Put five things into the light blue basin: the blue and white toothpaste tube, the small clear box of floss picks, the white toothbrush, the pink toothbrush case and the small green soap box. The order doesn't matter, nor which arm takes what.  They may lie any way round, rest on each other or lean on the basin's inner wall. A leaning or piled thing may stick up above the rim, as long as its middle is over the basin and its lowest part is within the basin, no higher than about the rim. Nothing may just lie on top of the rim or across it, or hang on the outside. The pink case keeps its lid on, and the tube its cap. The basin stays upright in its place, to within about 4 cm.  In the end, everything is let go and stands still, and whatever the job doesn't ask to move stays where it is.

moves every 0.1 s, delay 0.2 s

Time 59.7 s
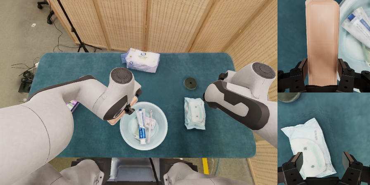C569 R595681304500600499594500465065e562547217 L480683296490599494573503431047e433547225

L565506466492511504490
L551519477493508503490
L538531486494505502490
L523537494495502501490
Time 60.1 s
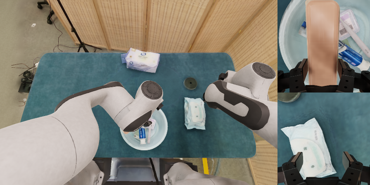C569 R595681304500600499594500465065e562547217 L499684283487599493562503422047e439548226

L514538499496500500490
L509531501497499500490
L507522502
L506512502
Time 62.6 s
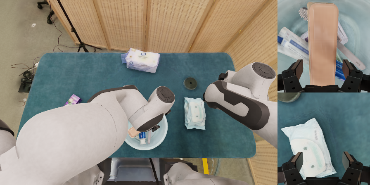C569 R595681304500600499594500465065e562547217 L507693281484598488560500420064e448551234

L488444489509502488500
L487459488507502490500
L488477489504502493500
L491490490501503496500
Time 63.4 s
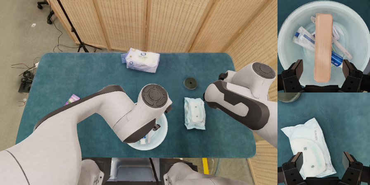C569 R595681304500600499594500465065e562547217 L507669280498600500562501421064e429547214

L497500496500502498500
L498499497
L500498499
hold
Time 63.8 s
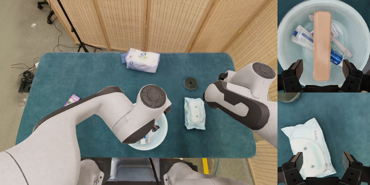C569 R595681304500600499594500465065e562547217 L506670279498600499560500420064e429547213

L501499501
hold
L501501501
L501501501
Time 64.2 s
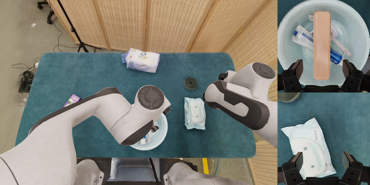C569 R595681304500600499594500465065e562547217 L506669279500600500560500420064e428547212

hold
hold
hold
hold
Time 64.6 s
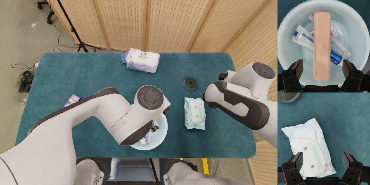C569 R595681304500600499594500465065e562547217 L506669279500600500560500420064e427547212

hold
hold
hold
hold
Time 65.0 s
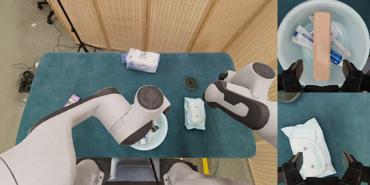C569 R595681304500600499594500465065e562547217 L506669279500600500560500420064e427547212

hold
hold
hold
hold
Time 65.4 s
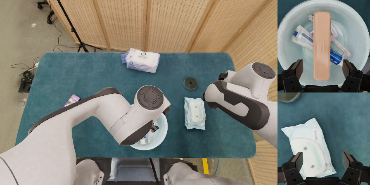C569 R595681304500600499594500465065e562547217 L506669279500600500560500420064e427547212

hold
hold
hold
hold
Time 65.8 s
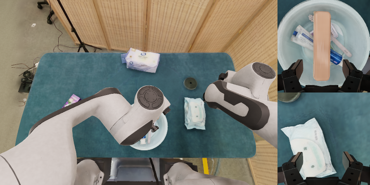C569 R595681304500600499594500465065e562547217 L506669279500600500560500420064e428547212

done
